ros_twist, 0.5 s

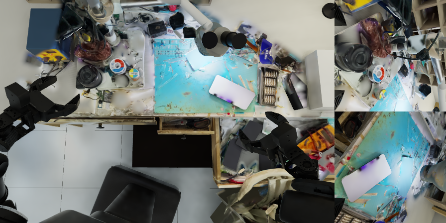R 491 -274 130, 49 52 -70, 80 -59 13, 94. L 391 323 138, 82 -23 -52, -27 -96 0, 94. Camera 314 -31 849, 15 4 -99, 35 -94 2

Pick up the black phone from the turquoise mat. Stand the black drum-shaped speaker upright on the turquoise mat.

right_twist: {linear: {x: 0.140, y: 0.054, z: -0.083}, angular: {x: -0.47, y: 0.36, z: 0.67}}
right_gripper: {position: 0.094}
left_twist: {linear: {x: 0.000, y: 0.000, z: 0.000}, angular: {x: 0.00, y: 0.00, z: 0.00}}
left_gripper: {position: 0.094}
